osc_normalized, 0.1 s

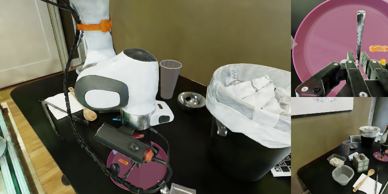R 348 -227 18, 0 0 -100, -32 95 0, 18. Camera 119 -501 492, 57 61 -55, 75 -66 4

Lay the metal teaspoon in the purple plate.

[0.008, 0.002, 0.074, 0.002, -0.003, 0.004, 0.53]
